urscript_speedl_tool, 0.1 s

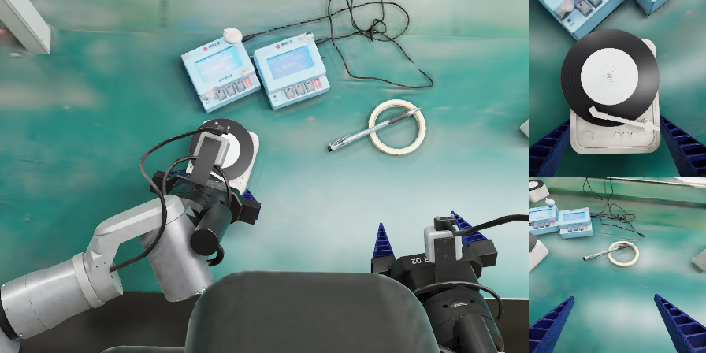R 222 1011 112, -12 58 81, 99 -2 16, 103. L -80 1120 190, 15 87 47, 95 1 -31, 103. Camera 1152, 0 98 18, 100 0 0

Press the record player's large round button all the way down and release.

speedl(in_tool([0.000, 0.000, 0.000, 0.00, 0.00, 0.00]), a=5) # right
rq_move(0) # right
speedl(in_tool([0.010, 0.004, -0.139, -0.17, -0.12, -0.09]), a=5) # left
rq_move(0) # left
